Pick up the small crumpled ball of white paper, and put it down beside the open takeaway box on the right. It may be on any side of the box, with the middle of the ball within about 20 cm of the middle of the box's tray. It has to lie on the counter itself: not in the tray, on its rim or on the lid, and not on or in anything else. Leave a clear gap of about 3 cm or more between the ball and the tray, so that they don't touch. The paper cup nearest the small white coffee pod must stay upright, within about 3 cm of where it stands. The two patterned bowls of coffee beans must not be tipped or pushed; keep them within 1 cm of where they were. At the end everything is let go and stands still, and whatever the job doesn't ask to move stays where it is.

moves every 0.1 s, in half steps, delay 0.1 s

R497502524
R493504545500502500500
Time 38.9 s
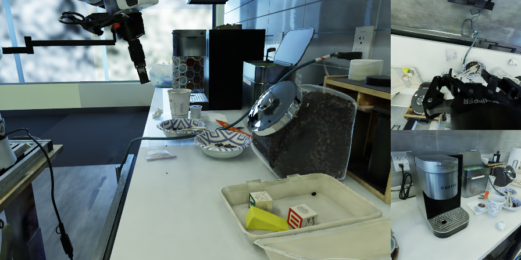C518 R468529434520598501479504598088e342424438

R488508583
R483510609502504500500
R479510634
R477510648502506498500
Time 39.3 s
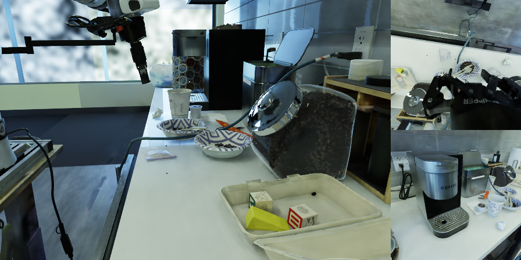C518 R466530446519598501479503598088e342424439

R474510656502506498495
R474512658502506498495
R476518658502506498495
R480526657502508500500
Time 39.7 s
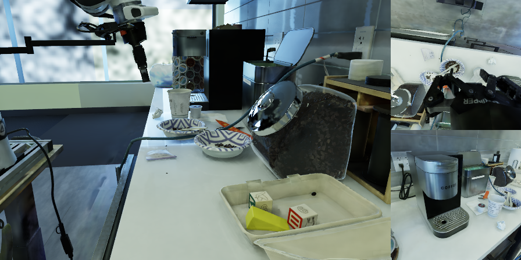C518 R461532473519598501480503598082e343424443

R486540655502508500500
R494548654502506500500
R506564644502506500500
R515578633
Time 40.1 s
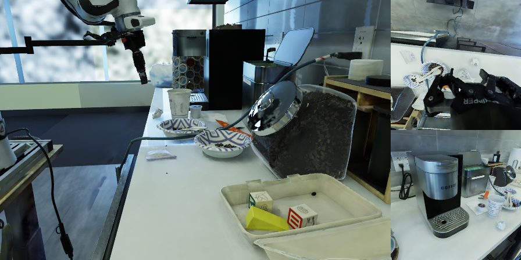C518 R456539497519598502483501598081e349424447

R524588603
R531594578
R534584550500504500495
R533570530500502500495
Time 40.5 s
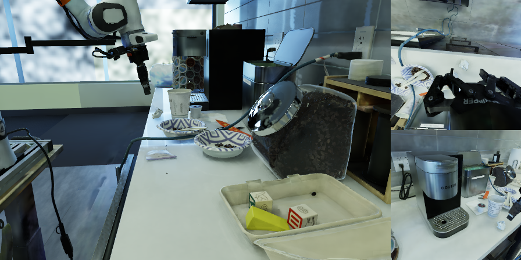C518 R457552510519598502484501599080e361426452

R528540519
R525516511
R521500506
R520492502
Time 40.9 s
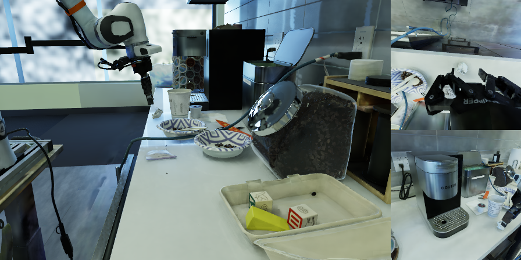C518 R458558512517598503484500599076e368428454

R518492502
R516494500
R514496500
R510500499
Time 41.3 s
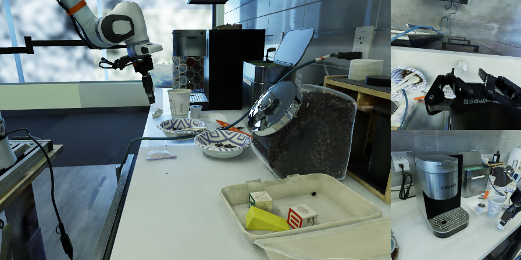C518 R460557512519598502484501599076e368428454

R506502497
R502502496
hold
hold
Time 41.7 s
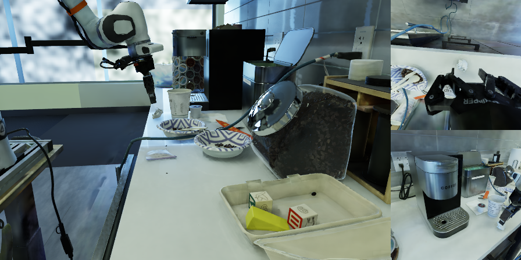C518 R460557512519598502484501599076e369428454

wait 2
R502520498
R506536497
R509544495
R510546497
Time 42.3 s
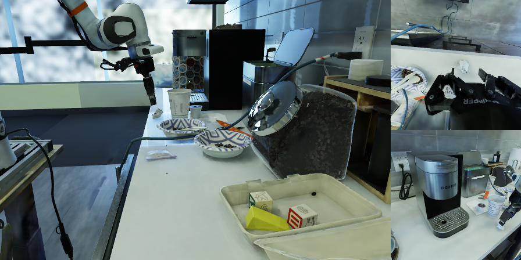C518 R461560511519598501484502599076e371429454

R512542499
R512534503
R509526505
R507522505
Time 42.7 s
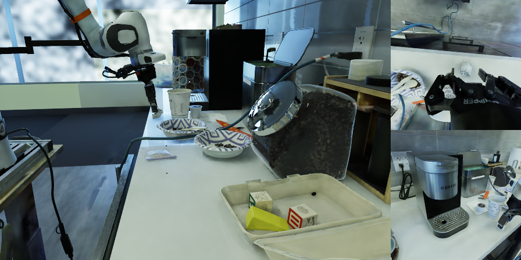C518 R462566510518598501484502599076e375431455

R507520505
R508518503
R508518503
R506512505502502498460
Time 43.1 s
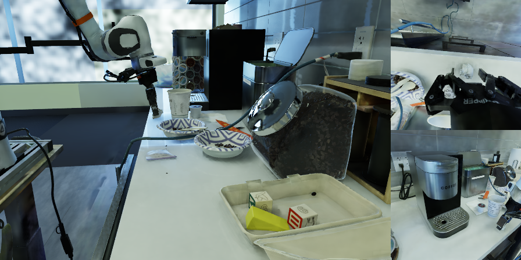C518 R463569510518598501484502599076e378432456

R503508506502502498460
R501504508502500498460
R501500508502500498460
R501500508502500498460
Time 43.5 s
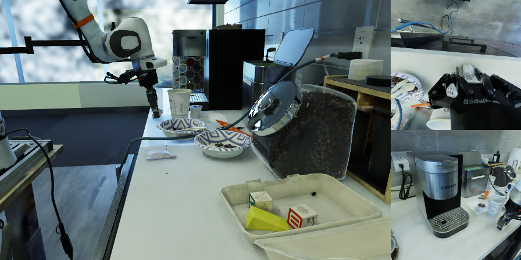C518 R463570510518598501485502599048e379433456

R501500506502500498460
R499500506502500498462
R498502504502500500462
R498502502500500500462
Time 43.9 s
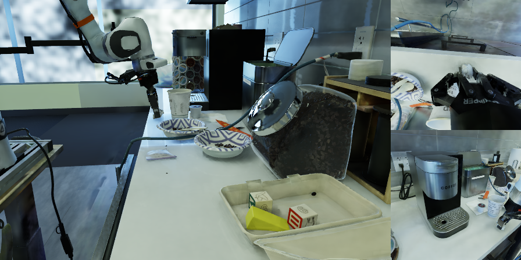C518 R463570510519598502485501599038e379433456

hold
hold
hold
hold
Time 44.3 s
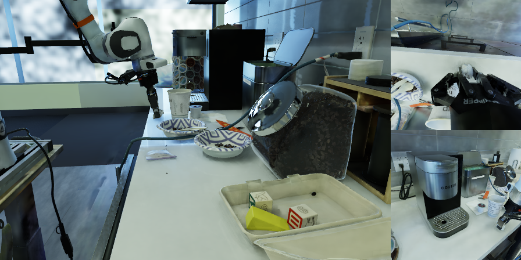C518 R463570511519598502485501599038e378433456

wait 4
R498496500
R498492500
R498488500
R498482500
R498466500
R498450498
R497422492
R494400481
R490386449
